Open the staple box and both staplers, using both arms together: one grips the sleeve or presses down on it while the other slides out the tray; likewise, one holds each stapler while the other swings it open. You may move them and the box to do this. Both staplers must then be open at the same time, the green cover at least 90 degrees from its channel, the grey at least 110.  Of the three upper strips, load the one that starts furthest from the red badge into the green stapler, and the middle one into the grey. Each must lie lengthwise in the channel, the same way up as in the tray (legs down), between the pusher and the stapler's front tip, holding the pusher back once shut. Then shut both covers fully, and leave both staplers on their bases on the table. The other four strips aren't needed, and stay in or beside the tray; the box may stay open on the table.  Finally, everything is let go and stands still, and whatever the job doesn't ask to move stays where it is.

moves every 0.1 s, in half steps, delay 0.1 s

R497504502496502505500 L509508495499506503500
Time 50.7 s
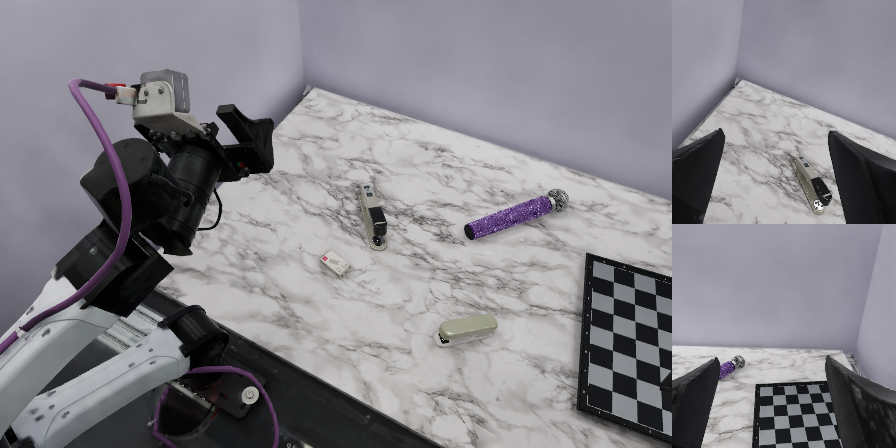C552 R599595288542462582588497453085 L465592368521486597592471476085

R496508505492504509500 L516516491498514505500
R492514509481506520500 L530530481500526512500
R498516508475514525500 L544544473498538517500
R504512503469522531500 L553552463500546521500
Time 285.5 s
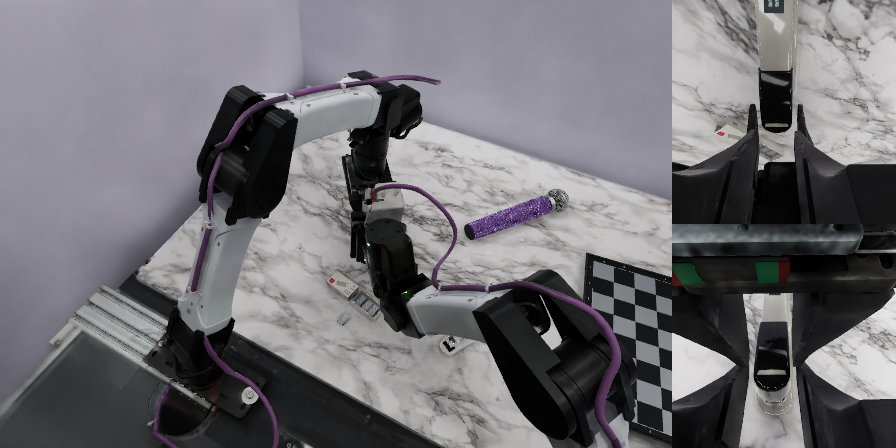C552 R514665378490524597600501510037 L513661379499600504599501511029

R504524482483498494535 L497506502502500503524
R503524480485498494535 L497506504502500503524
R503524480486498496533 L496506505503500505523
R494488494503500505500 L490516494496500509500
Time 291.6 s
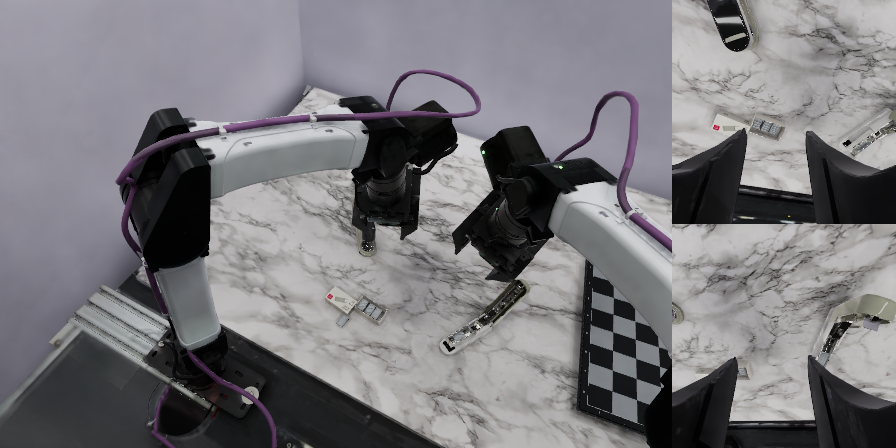C552 R558647344509595531567518428056 L520646357518591538597490477048

R558514428436532520500 L539502464547532481500
R562520435441528517500 L545506466547532481500
R568528441444524515500 L548508466547532481500
R564534450456516511500 L551506464547532478500
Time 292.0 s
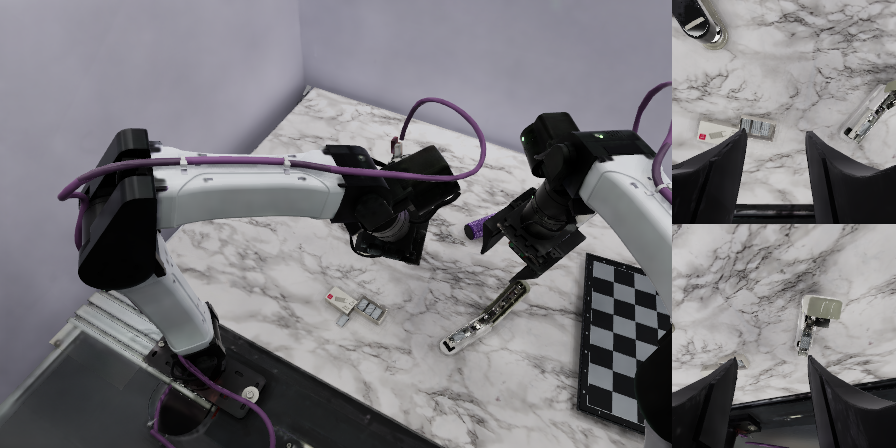C552 R568646342503599512554509416056 L524648347533581548590488459048

R554536461464508506500 L551502464548530475500
R530530464472500504500 L553492463549530473500
R512522468479496503500 L555484462550530470500
R503516469480494502500 L555478462549530468500
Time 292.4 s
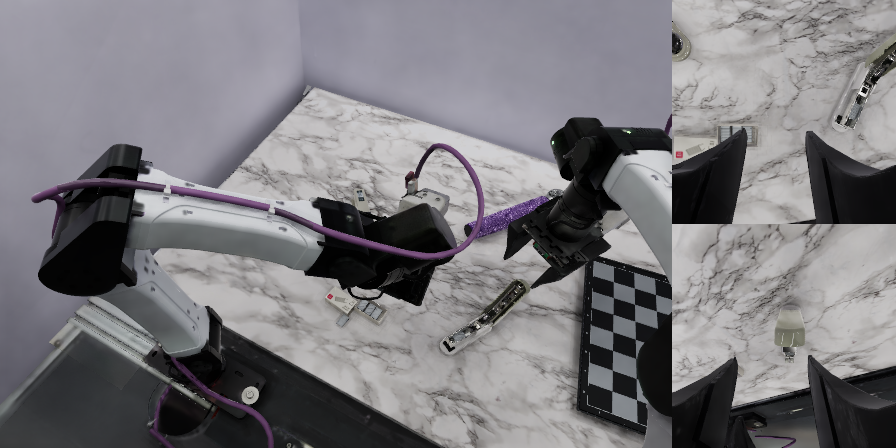C552 R574649341501600506549504413056 L529651336552566554578489438048

R503516469480496502500 L554476461549528468500
R503516469480496502500 L553474459548528466500
R504516470482496501500 L552470454547528465500
R503514473482498501500 L551472453547528465500
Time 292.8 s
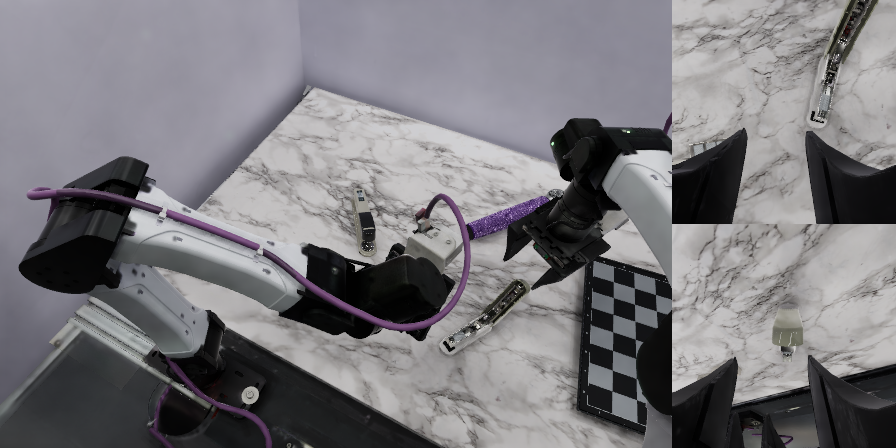C552 R574649340501600503550502413056 L533651328567552553566492425048

R504512479487498501500 L550470451547528462500
R504506486491500500500 L547498462540522466500
R503500494 L540532473535516473500
L532550484528510480500
